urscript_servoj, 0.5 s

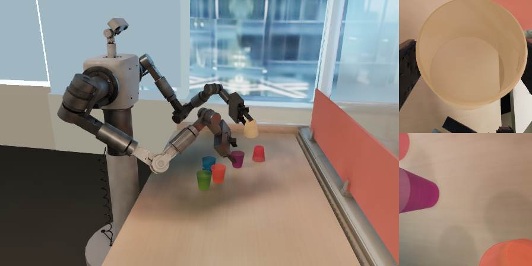R joints 148 -91 -123 -74 35 84 48, 599 -14 161, 47 43 -77, -1 -87 -49, 94. L joints -121 -84 124 -103 -35 60 -63, 678 114 281, 56 -71 -43, 0 -52 85, 61. Camera 568 -1498 808, -9 93 -34, 100 10 0
servoj([2.5871, -1.5969, -2.1496, -1.2964, 0.6055, 1.4671, 0.8305]) # right
rq_move(0) # right
servoj([-2.1171, -1.4633, 2.1611, -1.7905, -0.6063, 1.0465, -1.0995]) # left
rq_move(91) # left

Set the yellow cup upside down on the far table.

servoj([2.6196, -1.7737, -2.4462, -1.3670, 0.2156, 1.8099, 0.9635]) # right
rq_move(136) # left
